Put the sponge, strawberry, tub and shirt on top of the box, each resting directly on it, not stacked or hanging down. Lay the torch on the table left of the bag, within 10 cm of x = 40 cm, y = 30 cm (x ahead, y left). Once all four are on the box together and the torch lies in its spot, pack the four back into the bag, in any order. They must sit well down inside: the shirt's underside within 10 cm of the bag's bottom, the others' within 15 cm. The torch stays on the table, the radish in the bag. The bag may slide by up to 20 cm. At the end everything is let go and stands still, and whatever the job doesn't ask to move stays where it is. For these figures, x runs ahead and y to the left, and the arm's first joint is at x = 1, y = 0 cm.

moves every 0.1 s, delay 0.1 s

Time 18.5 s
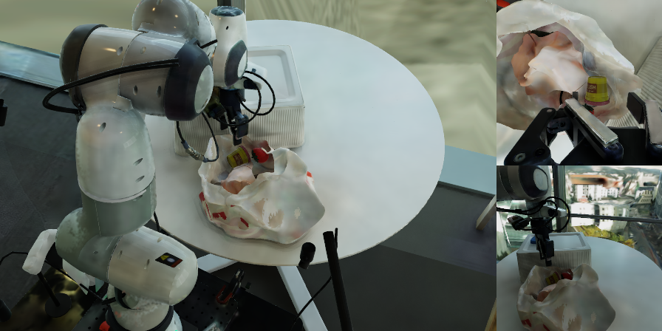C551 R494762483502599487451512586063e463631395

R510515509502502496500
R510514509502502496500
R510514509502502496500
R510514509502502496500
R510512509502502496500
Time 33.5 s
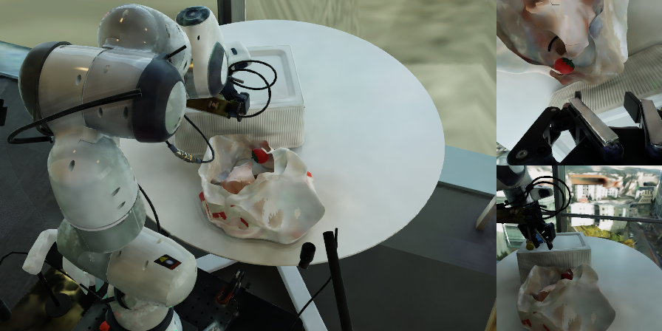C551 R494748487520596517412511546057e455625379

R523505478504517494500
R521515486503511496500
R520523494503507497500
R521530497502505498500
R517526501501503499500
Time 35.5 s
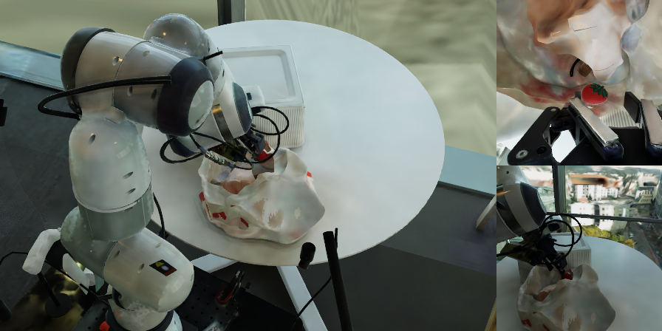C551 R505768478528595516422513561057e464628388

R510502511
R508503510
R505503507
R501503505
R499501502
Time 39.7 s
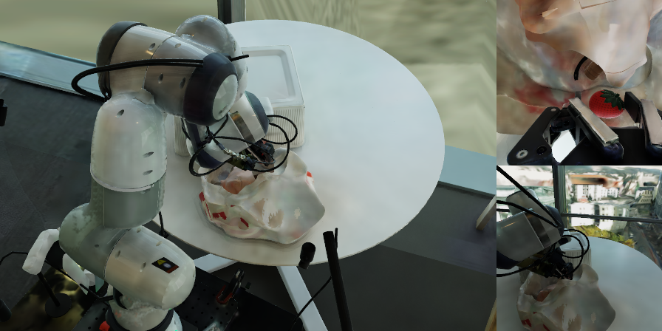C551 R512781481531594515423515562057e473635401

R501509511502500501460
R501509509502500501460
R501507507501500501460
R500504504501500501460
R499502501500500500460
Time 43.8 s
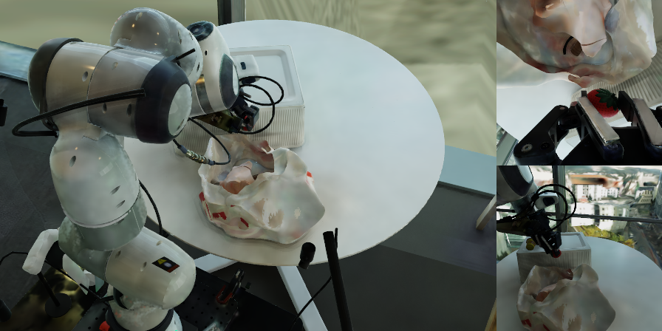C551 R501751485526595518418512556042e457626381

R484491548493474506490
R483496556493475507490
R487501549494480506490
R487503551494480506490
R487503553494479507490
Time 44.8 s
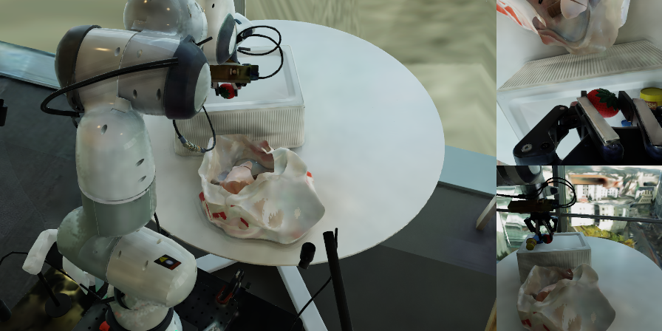C551 R491746509508599514401506509042e462631396

R489514543496484507490
R491516538497486506490
R494519531498491505490
R496519524498494504490
R497518518499496504490
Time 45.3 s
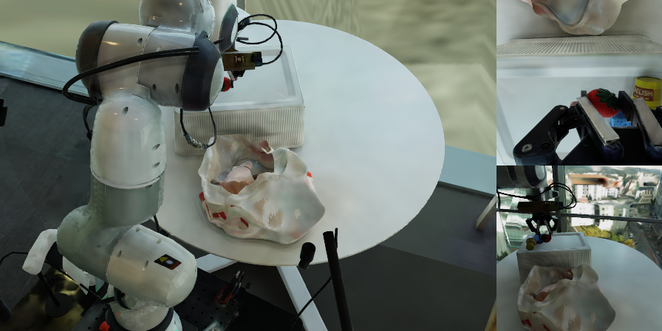C551 R488751519502599511400503495042e466636405

R498516516499497503490
R498513515500498502490
R499511515
R499511515
R500511516
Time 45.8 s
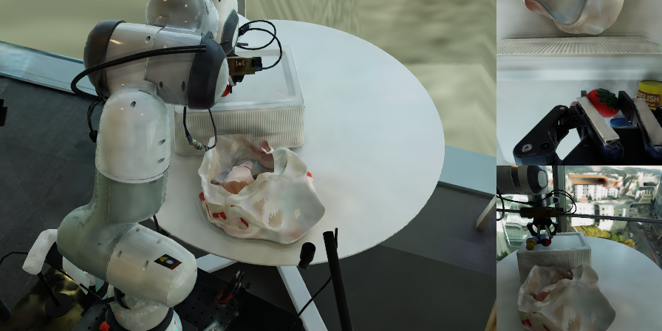C551 R487756520500600509400501493042e468638408

R501510516
R502508515
R502506515
R503504515
R503504515
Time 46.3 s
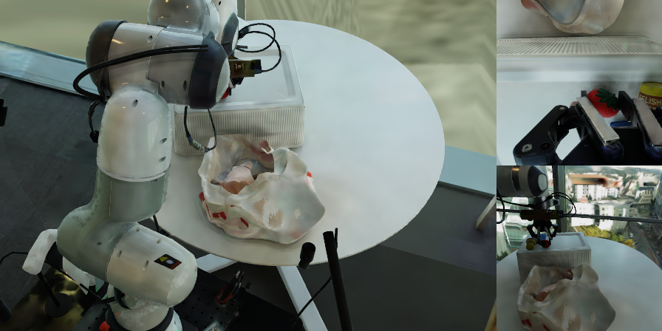C551 R486758520500600509400500493042e468639410

R503504515502498501518
R503504515502498501518
R502504513501498501518
R501503509501499501513
R501501505500499500505
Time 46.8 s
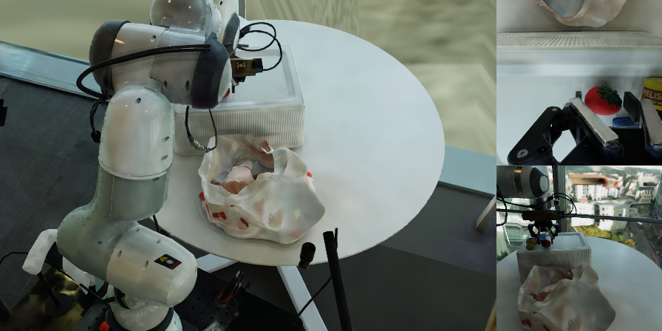C551 R487759523499600510400500492057e469641411

hold
R499498499
R499497497
R499498497
R499498496
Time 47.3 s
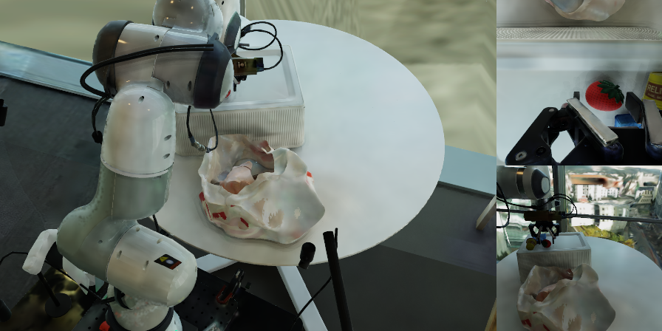C551 R487759524499599510400500492060e470642412

R500498496
R500498496
R500498496
R500498496
R500498496
R500498497
R500499497
R500499498
R500500498
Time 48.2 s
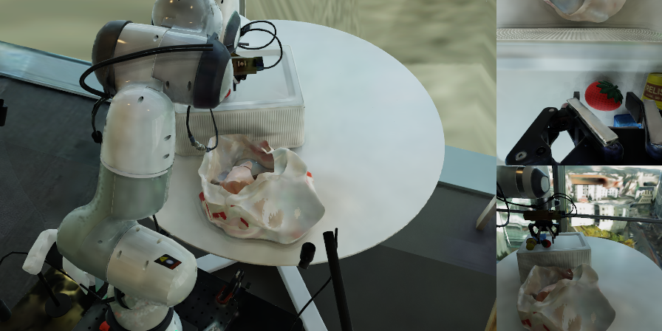C551 R487759524499600510400500491060e470641412

R500501498
R500501498
R500501498
hold
hold
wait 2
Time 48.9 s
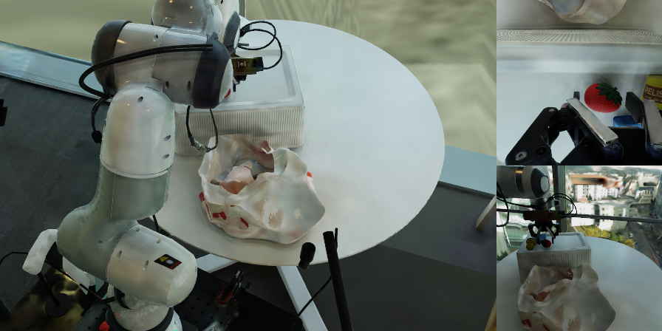C551 R487759523499600509400500491060e469641411

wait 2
R501478497
R501455493
R504453479498504501500
R505459466496508502500
R505473460495511503500
R505489454493512503495
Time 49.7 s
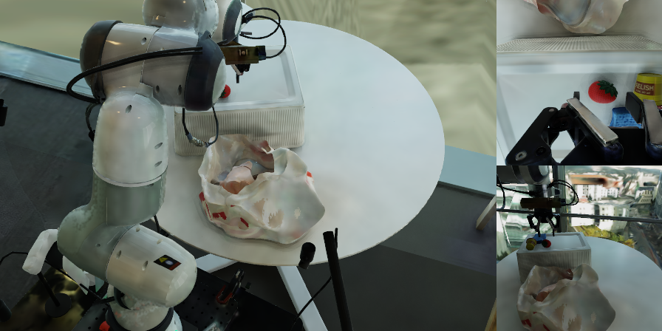C551 R490746518501600508400501496060e467636405

R505499452493513503495
R506503450493514504500
R503503463495511503500
R504501463495511503500
R504500461495511503500
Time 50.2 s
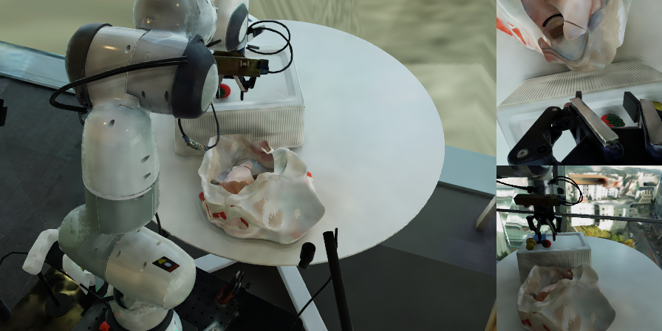C551 R493746502501600499401501511055e464631397

R505500456494513504500
R504499466496510503500
R504498465495511503495
R504498463495512503495
R505499458494513503500
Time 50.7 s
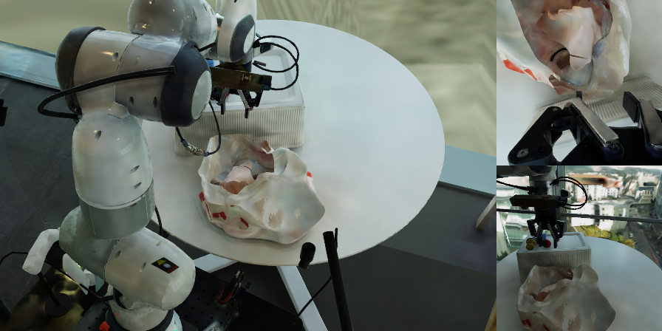C551 R497747487499600491403501524052e462629391

R503499469496510503500
R502506470497509503500
R500514471497509503500
R500520470497510504500
R499516480498507503500
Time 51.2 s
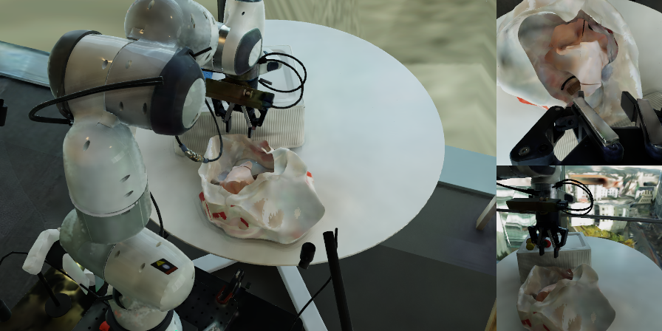C551 R499750473497599484407503536050e461627386

R498517490500505503500
R497518499502503502500
R497519504503502502500
R497520505503501502500
R498518507503501502500
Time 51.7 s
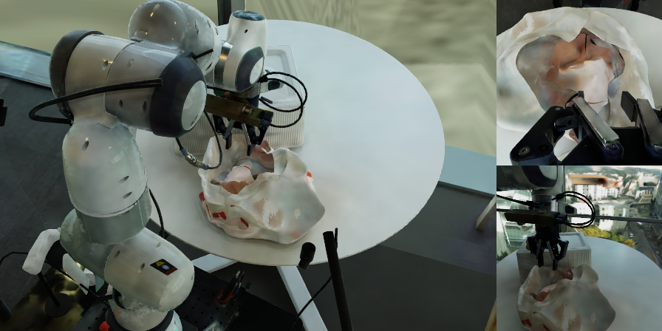C551 R498757466495598481408503539050e462627386

R499517508503501502500
R500515509503501502500
R500514509502501501500
R501513509
R501513509
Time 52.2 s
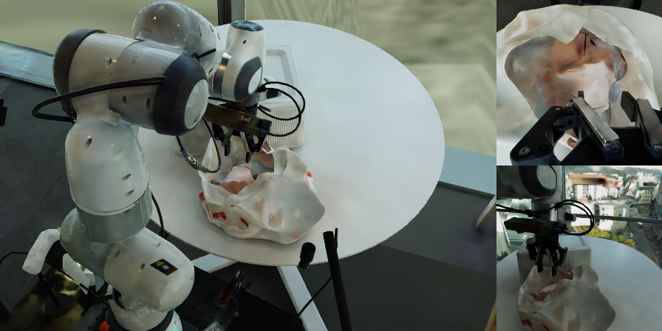C551 R498761465495598482408502540050e462628387

R501511510
R502508510
R502506510
R502504510
R502504510
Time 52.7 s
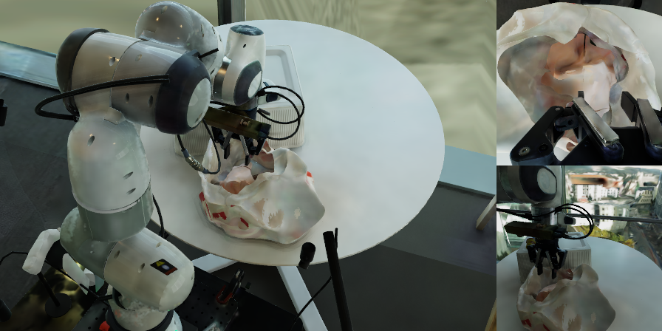C551 R497763465494598482408502540050e463628388

R502504510
R502503509
R501503508
R500501507
R499499506
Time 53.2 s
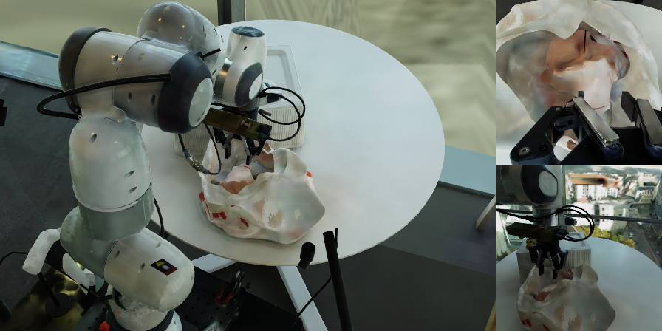C551 R498765466494598483408502540050e464628389

R499499505
R499498502
R499499500
R499499499
R499499498
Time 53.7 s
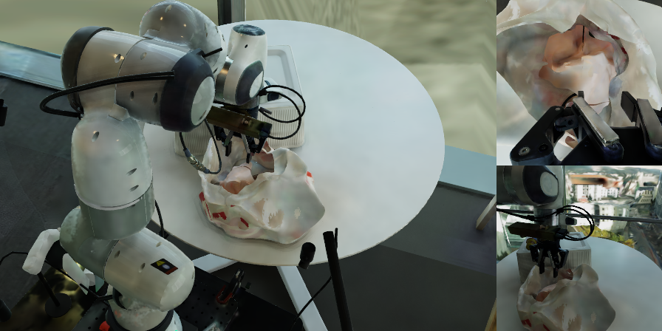C551 R498765468494598484409501541050e464629390

R499499498
R499499498
R499499498
R499499498
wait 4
R500513500
R499524500
R498533500
R499531501
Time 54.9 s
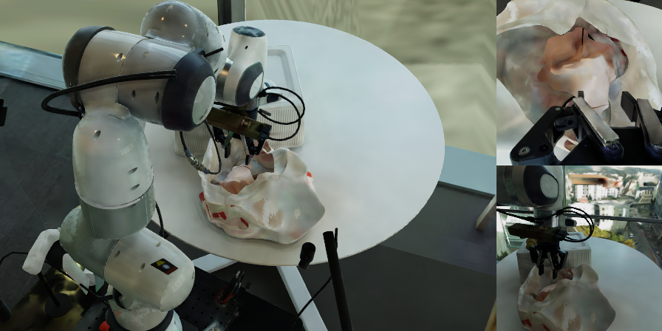C551 R497767467493598483409501541050e465629391

R500530500
R501526499
R502523498
R502520498
R501517497
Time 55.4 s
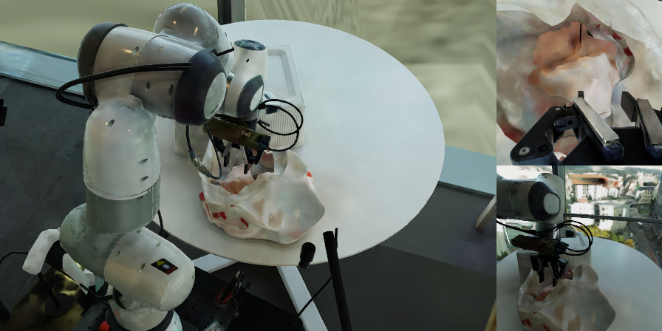C551 R497775467491598482409499541050e468632396

R501516497
R501515497502499498500
R502515496502499498500
R502514496502499498500
R502511496502499497500
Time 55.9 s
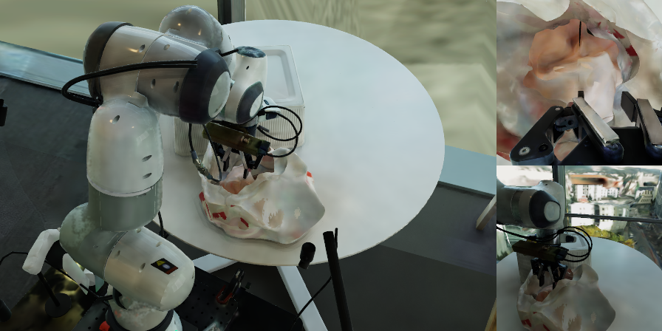C551 R496779467491598482409499541050e469633398

R502509497501499497500
R502507497
R502506497
R502506497501499498460
R502506497501499498460
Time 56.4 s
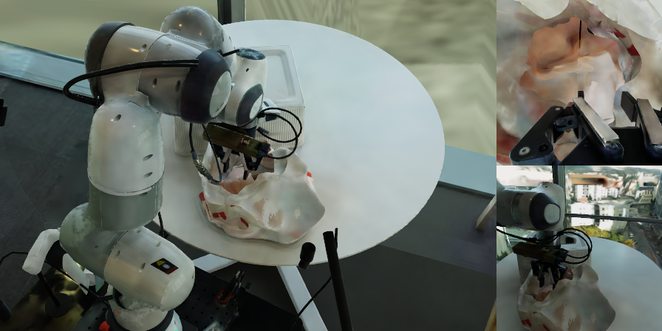C551 R496780467491598483409499541049e470634399

R502506496501500498460
R501506496501500498460
R500504496500501499460
R500503496500501499460
R500502496
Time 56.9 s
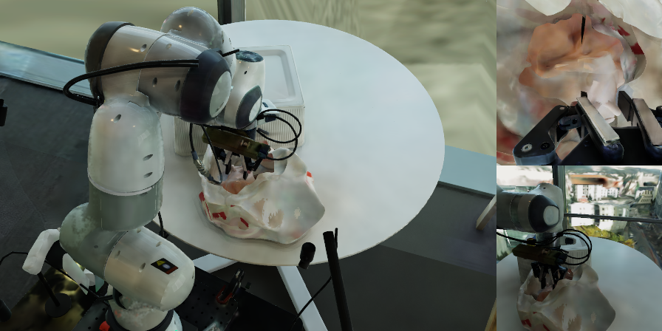C551 R497781467493599484408500539042e470634399

R500502496
R500502496
R500502496
R500502496
R500502496
R500502496
R500502496
R500502496
R500502496
R500502496
R500502496
R500502496499501500514
R500502496499501500506
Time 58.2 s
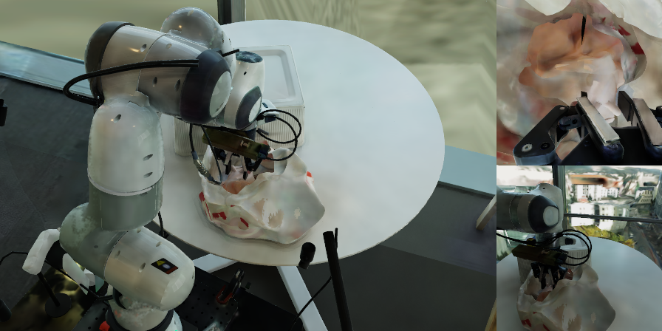C551 R497781467494599484408500539042e470634399

R500502496499501500506
R500501497
R500501498
hold
hold
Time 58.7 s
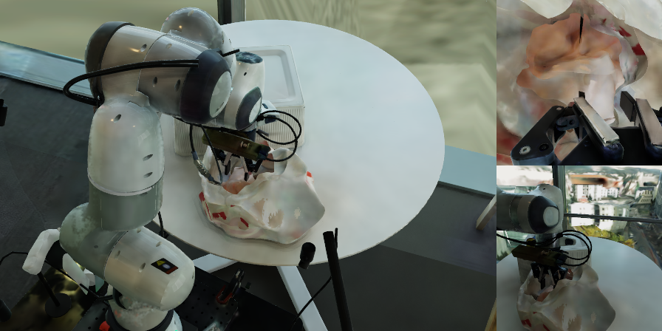C551 R497781467494599484408501540047e470634399

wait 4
R499498499
R499496500
R500496500
R499496500
R499496500500500500460
R500496500500500500460
R499496500500500500460
R499496500500500500460
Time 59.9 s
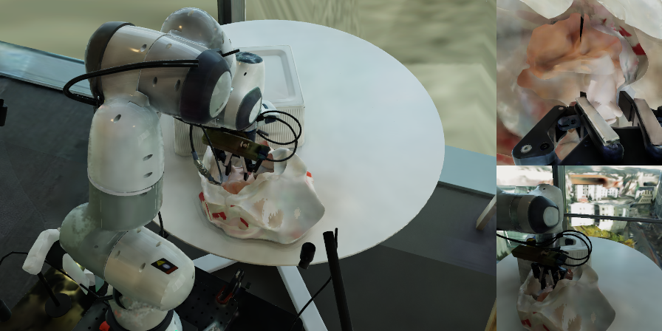C551 R497781466494599484408501540044e470634399

R499496500500500500460
R499496500500500500460
R499496500
R499496500
R499496500
R499496500
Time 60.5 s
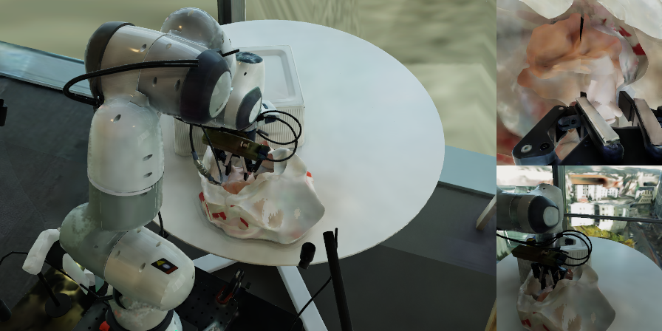C551 R497781466494599484408501540043e470633399

R499497500
hold
R500500500500500501460
R499502499499500501466
R500502500500500501473
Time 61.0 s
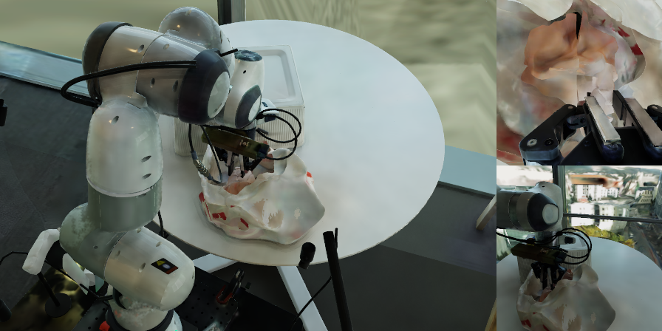C551 R497780466494599484408501540027e469633398

R500501500500500501474
R500501500500500501474
hold
R502485506
R504469511
R505452516
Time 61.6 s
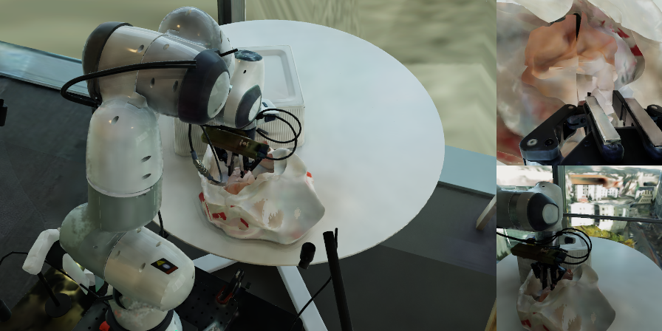C551 R497780466493598483408501540026e469633397

R506439522
R503426523502499500479
R499419522502499500485
R495415520502498500490
R492414519503498500490
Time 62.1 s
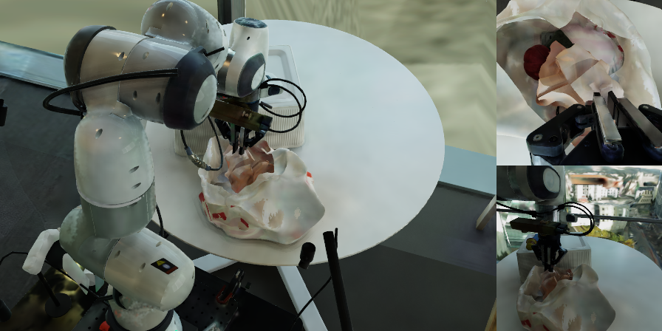C551 R498760470493598481409501542010e464629391

R494416524503498500490
R497419529503498500490
R506430543
R515442555
R520461561
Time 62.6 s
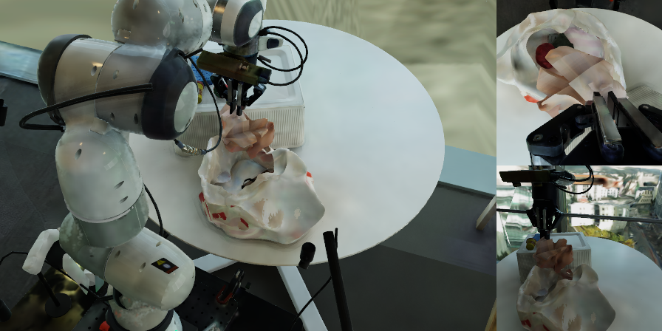C551 R497731477494598483409501541010e459627384

R524479563
R526491563
R521498550
R521499550
R521496551
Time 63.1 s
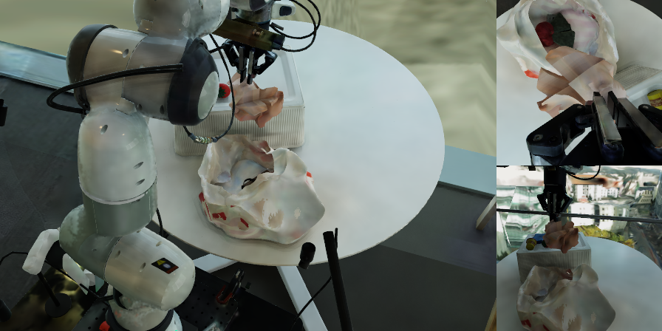C551 R504724493491598485409499541010e466631395

R522493556
R518493547
R515496550502495497490
R513498553504489497490
R510498549504487497490
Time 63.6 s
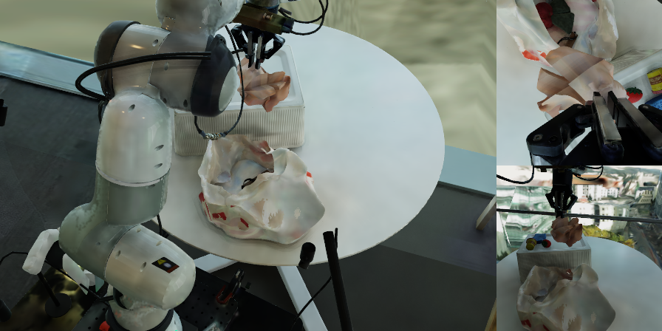C551 R508723507492599485408498539010e472638406

R506499552505484497490
R504500555506481497490
R503500550506482497490
R502501553507481497490
R502501556508480497490
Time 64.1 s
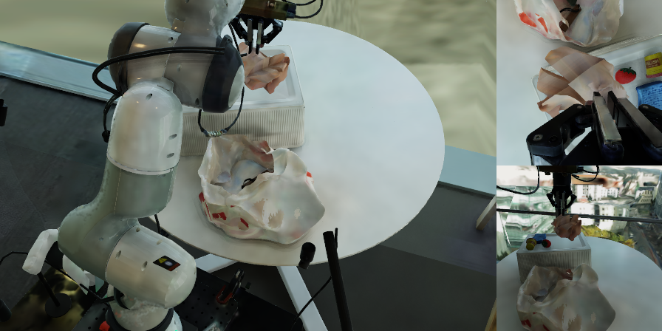C551 R508724521495599490402497521010e474646415

R503501552508482497490
R503507555509481497490
R503512556510479497490
R503522549509483497490
R504528539507489497490
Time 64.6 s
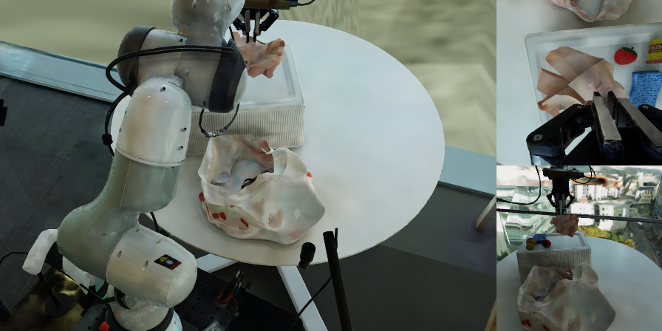C551 R507726535497600497400497499010e476653422

R505529530505494497490
R506519523504496497490
R506515519503497497490
R505511516503497497490
R505511515503497497490
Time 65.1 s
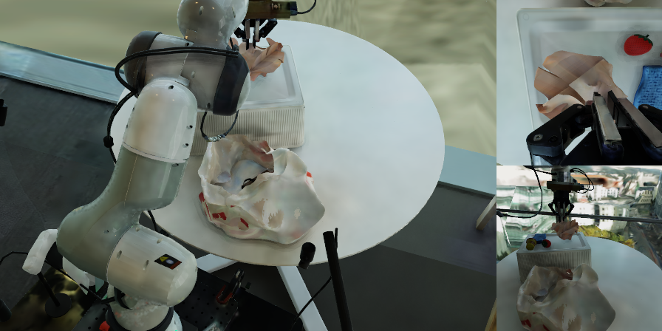C551 R507736541497600499400497494010e477659427

R505511515503497497490
R504512514503497497490
R504513513503497497490
R504514512503497497490
R504515511503498497490
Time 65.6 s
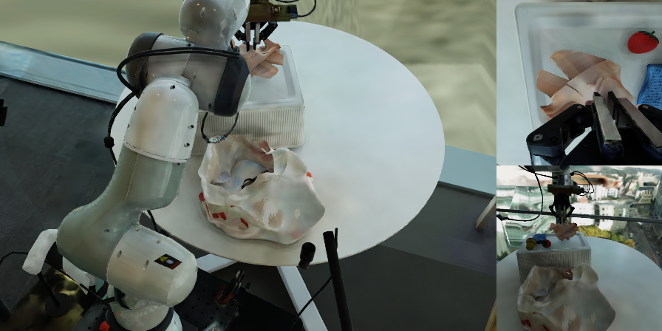C551 R507739542497600499400497494010e477660427

R503513510502498497490
R503511508502498497490
R503510508502498497490
R503509508502498497490
R503509508502498497490
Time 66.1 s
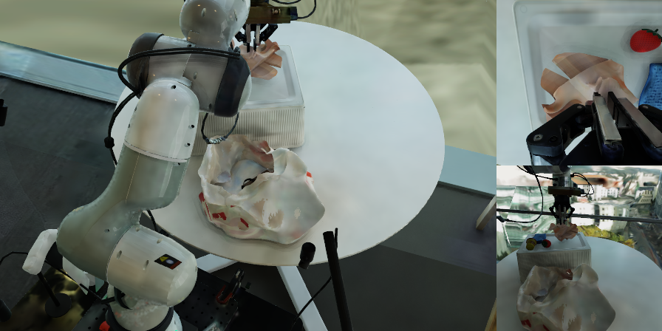C551 R507740542497600500400497493010e477660428

R503509508502498497540
R502508507502498497540
R500508506501498498540
R499507503500498499533
R499507503500499499525
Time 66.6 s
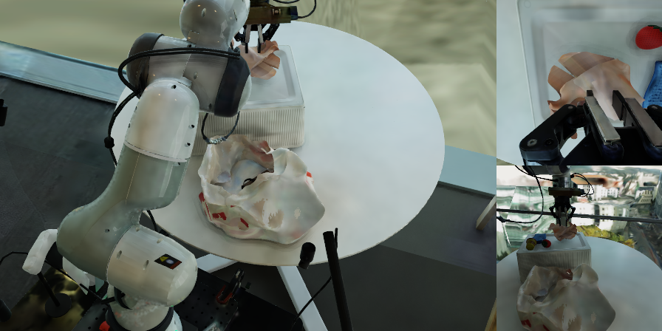C551 R508741544499600501400499493031e477661428

R499506502500499499517
R500504502501499499508
R502499501
R504494500
R503493499
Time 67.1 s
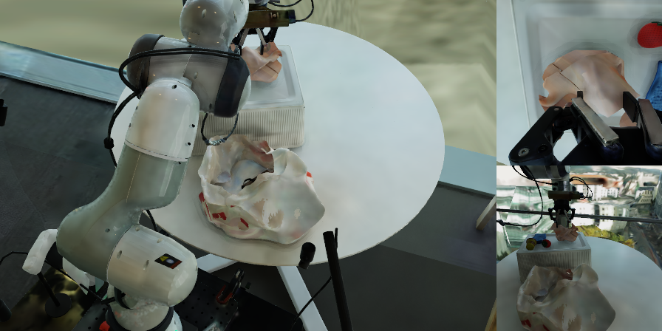C551 R507744545499600501400499491052e477662429

R503494498
R502494498
R501495498
R499496499
R498498499
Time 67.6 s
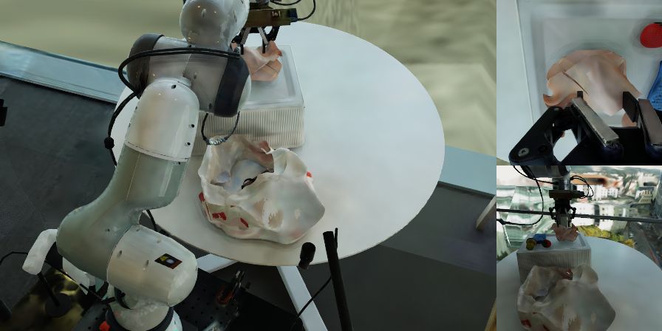C551 R508743545500600502400500491052e477661428

R498499498
R498501498
R499501498
R499501498
R499501498
R499500498
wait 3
R500477497
R500455496
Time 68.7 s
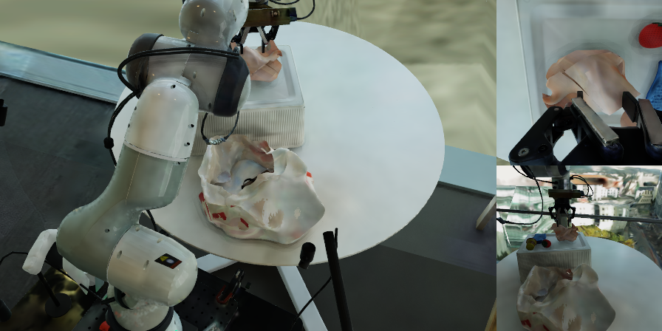C551 R508742544500600502400500491052e477660428

R500444489500504501500
R499442485501507501500
R496465475502514502500
R495489465502521503500
R494510455502525504500
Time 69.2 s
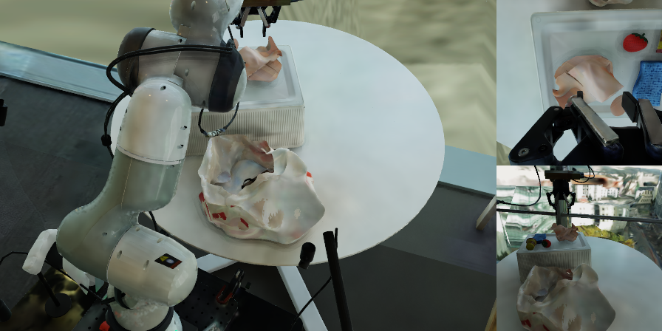C551 R508725539501600502400501498052e475653422

R494519451503527503500
R495516462503521502500
R493513461503521502500
R491511460504523502500
R491508470504518502500
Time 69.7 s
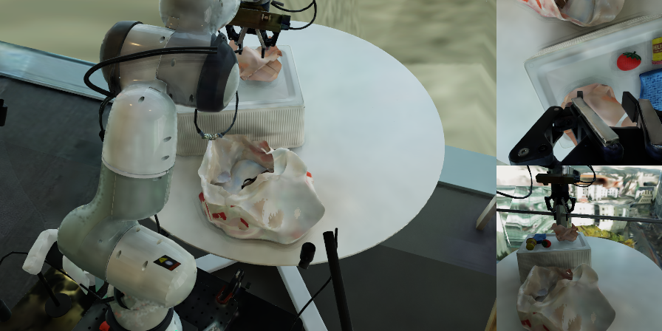C551 R507730524499600502403498525052e472641410

R492509467504519501500
R491510465504522501500
R492507474504518501500
R492508470504519501500
R492508468505521502500
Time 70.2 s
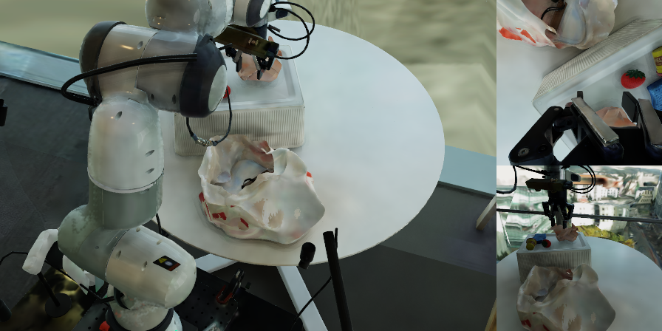C551 R505734511499600504411497546052e467634400

R494506476505517501500
R494507472505519501495
R493507469505522501495
R493505478504517501500
R493506474504519501500
